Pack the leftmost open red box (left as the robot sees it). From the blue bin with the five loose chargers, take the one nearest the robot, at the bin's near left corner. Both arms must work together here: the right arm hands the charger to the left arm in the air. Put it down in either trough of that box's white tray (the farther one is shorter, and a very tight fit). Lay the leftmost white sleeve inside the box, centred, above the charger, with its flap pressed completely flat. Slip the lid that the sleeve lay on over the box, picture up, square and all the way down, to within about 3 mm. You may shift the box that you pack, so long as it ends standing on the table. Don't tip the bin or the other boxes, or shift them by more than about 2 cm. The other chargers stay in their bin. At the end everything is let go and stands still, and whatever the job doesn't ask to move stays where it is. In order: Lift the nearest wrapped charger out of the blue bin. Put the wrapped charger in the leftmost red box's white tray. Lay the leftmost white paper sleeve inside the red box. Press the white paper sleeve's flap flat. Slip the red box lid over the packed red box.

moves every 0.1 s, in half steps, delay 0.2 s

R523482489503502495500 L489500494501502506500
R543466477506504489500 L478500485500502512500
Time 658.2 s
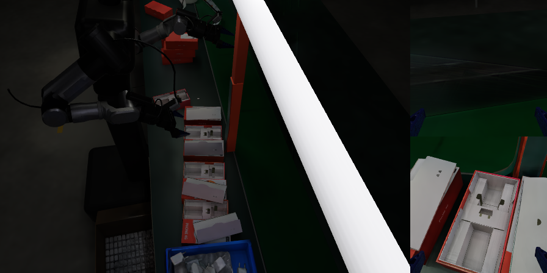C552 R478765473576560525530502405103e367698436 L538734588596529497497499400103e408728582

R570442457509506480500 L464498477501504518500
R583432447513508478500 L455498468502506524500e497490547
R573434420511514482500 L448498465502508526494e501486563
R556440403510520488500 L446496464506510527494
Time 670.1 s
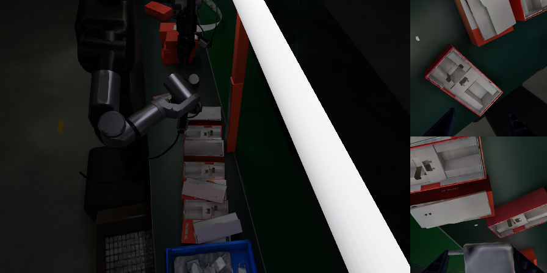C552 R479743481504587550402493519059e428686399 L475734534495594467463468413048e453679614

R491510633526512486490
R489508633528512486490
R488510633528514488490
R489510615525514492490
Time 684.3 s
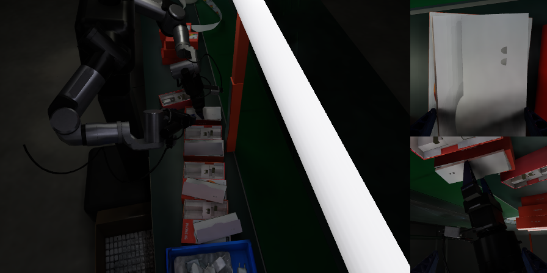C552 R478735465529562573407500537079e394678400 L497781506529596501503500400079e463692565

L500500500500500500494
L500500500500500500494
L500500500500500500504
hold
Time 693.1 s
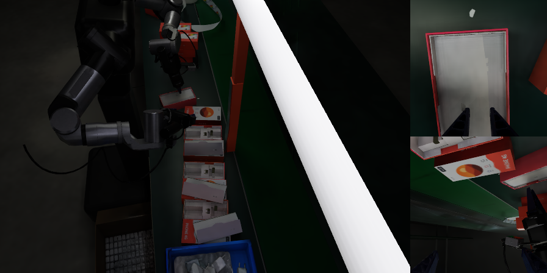C552 R478735465529562573407500537079e394678400 L470773533523597506528500404030e459693593

L562492428500516488522
L560492428502516490532
L562492430502518490522
L557492435501516490527
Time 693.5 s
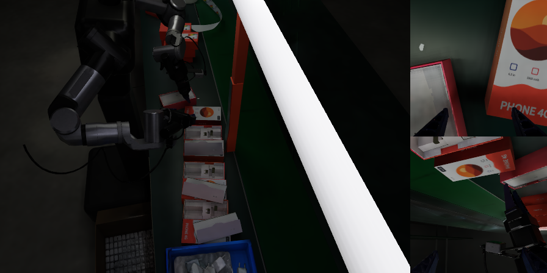C552 R478735465529562573407500537079e394678400 L482772519531595504515499401070e463691580

L552492444501512492517
L537494460501508494515
L524494474501506496508
L510498488
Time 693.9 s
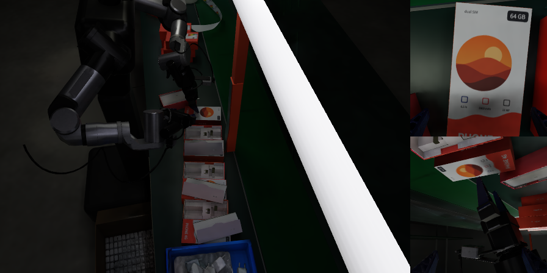C552 R478735465529562573407500537079e394678400 L492771508536593501505499400099e465689570

L503498493
hold
hold
hold
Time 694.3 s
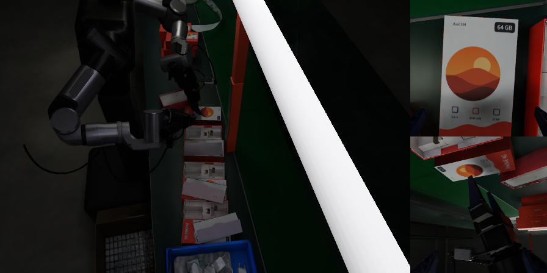C552 R478735465529562573407500537079e394678400 L494770506537593501503500400102e465689568

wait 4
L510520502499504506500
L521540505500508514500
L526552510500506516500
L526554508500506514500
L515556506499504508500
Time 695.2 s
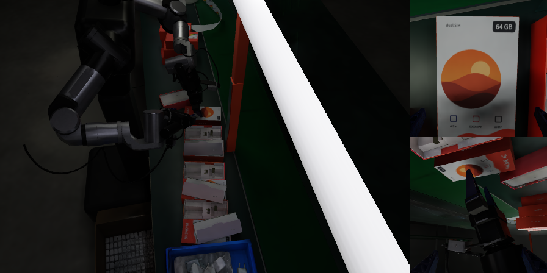C552 R478735465529562573407500537079e394678400 L497777506530595499497500400102e465690567

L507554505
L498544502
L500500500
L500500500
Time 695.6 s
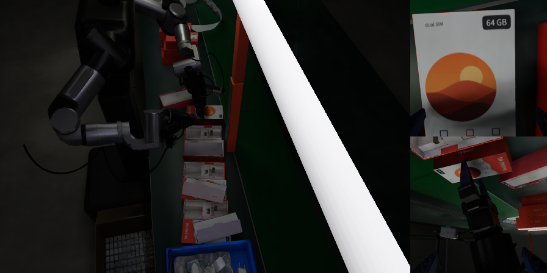C552 R478735465529562573407500537079e394678400 L499781506527596498495499400103e464691566

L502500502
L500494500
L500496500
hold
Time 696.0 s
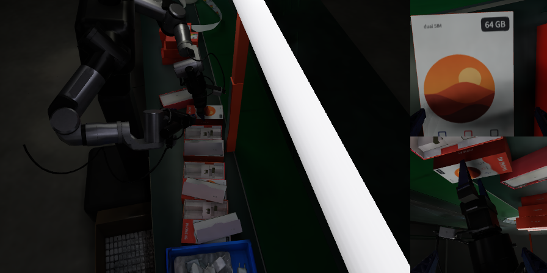C552 R478735465529562573407500537079e394678400 L499780506526596498495499400103e464691566

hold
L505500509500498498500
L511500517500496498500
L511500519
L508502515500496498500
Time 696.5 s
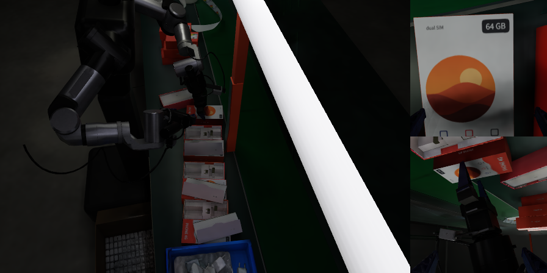C552 R478735465529562573407500537079e394678400 L500780507527596499497500400103e464691566

L505502507
hold
hold
hold
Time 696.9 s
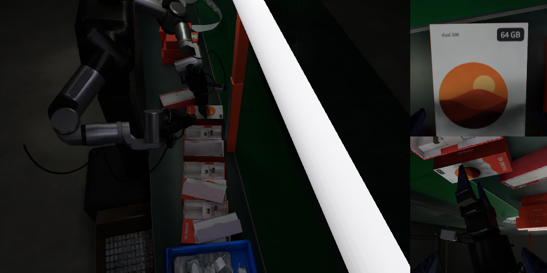C552 R478735465529562573407500537079e394678400 L501780509528596499498499400103e464691568

L500512502
L500524502
L498532500
L498534500502502502500
L500530502
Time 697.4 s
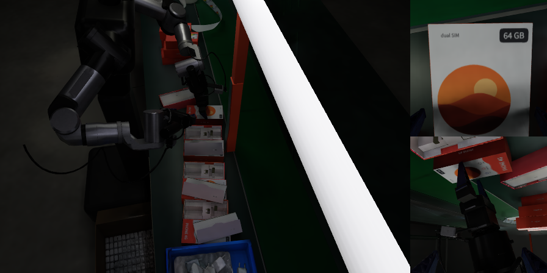C552 R478735465529562573407500537079e394678400 L501784509528596499498499400103e463692567

L500526500
L498516500500500500469
L498506500500500500469
L500500500500500500480
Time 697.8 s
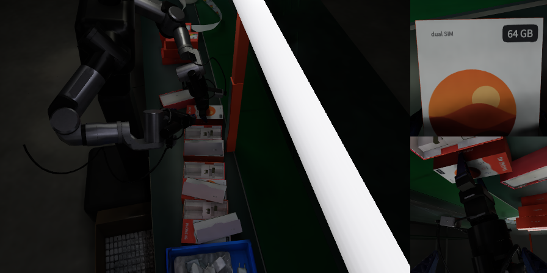C552 R478735465529562573407500537079e394678400 L501789509528596499498500400092e462694565

L500500502500500500482
L500500502500500500482
L500500502500500500482
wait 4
L500472500
L500444500
L481422507498492500490
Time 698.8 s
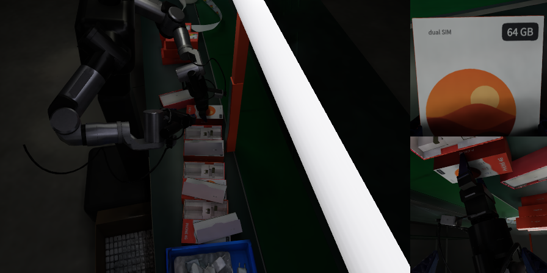C552 R478735465529562573407500537079e394678400 L501787510527596500498500400091e463693567

L454420517498482502490
L420444532496472503490
L399468539494464503490
L401484541494468503490
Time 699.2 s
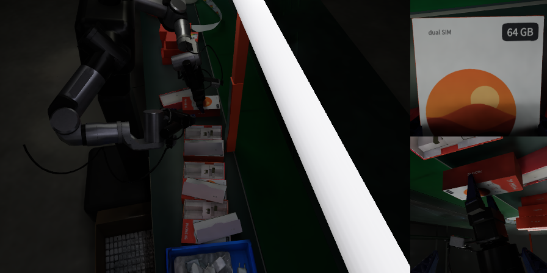C552 R478735465529562573407500537079e394678400 L493773514527596502512499401091e464690574

L416486533494474503490
L441492525498484502490
L462494516498490502490
L483496507
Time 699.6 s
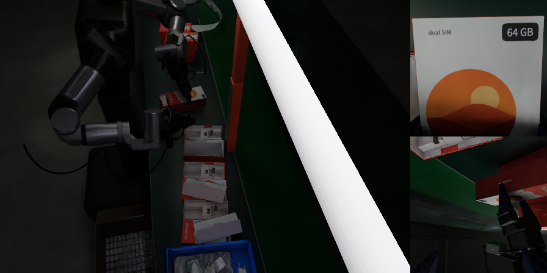C552 R478735465529562573407500537079e394678400 L476771522524597505532497405091e462692583

L496498503
hold
hold
L493498521496500499490
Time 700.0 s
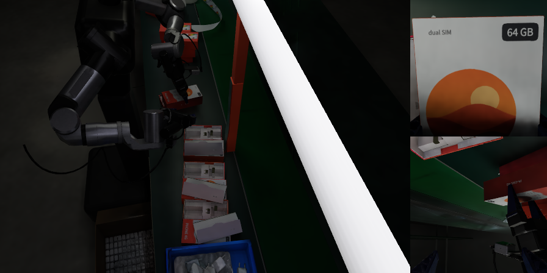C552 R478735465529562573407500537079e394678400 L473770523523597505534497406091e461693587

L486496544492498499490
L477498560488498500490
L473496563486500500490
L473498561488500502490
L476498554490500501490
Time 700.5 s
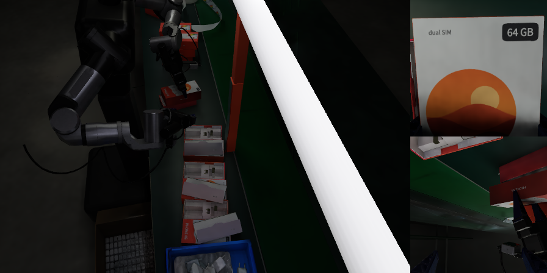C552 R478735465529562573407500537079e394678400 L470770534524597498536489407091e456692599

L485508533494500501490
L492520513
L496526501
L498528502
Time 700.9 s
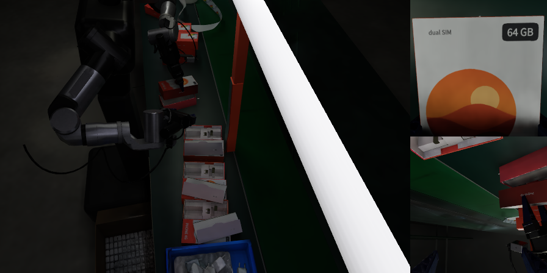C552 R478735465529562573407500537079e394678400 L468771541524597493536485408091e450690611

L487516494
L478506489
L478504489499502496490
L485506494501502492490e489524492
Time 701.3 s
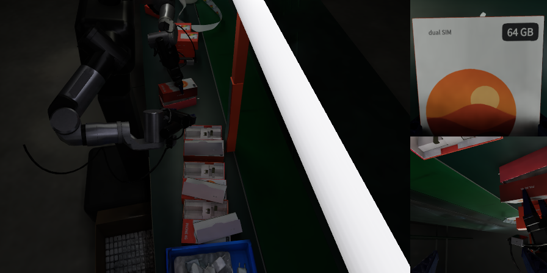C552 R478735465529562573407500537079e394678400 L466774541524597494536485408091e449693610

L485508494503502491490
L487508492503500491490
L494506485
L501504480
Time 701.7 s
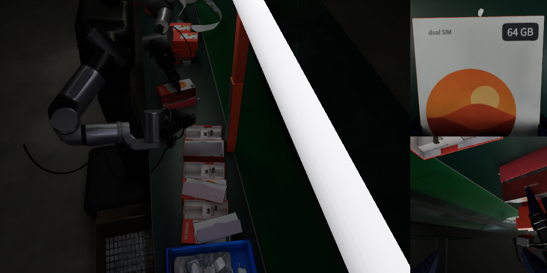C552 R478735465529562573407500537079e394678400 L465775540531595495535484408091e448696608

L505502481507500503490
L506502483511500504490
L506502485513500504490
L506504487513500504490
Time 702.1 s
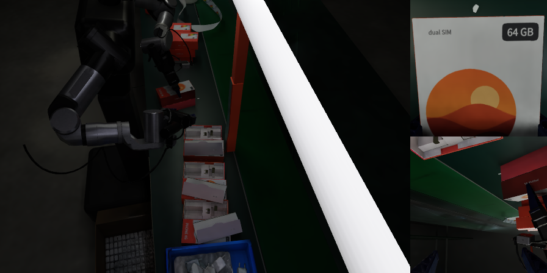C552 R478735465529562573407500537079e394678400 L464776537529596499535489407091e450698602

L506504489513502504490
L507504491513502504490e528488457
L505500495509500503490e522486472
L504500497
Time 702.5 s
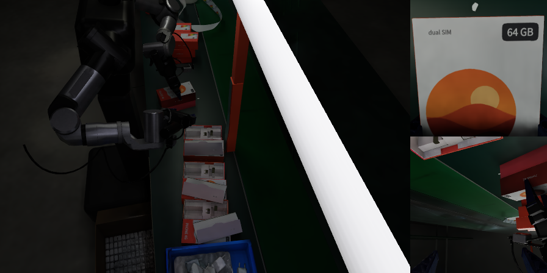C552 R478735465529562573407500537079e394678400 L465777536525596509535499406091e454699595

L500500498
hold
hold
hold
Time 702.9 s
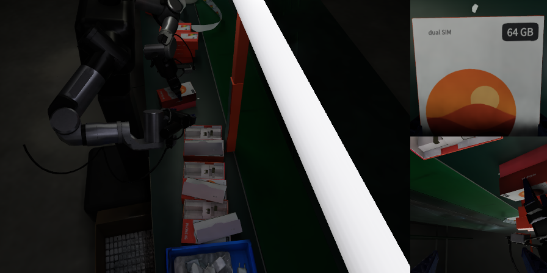C552 R478735465529562573407500537079e394678400 L465777535525596510535500406091e456698592

L500510500
L500522500
L500528500
L500530500
L500530500
L498530500e500502498
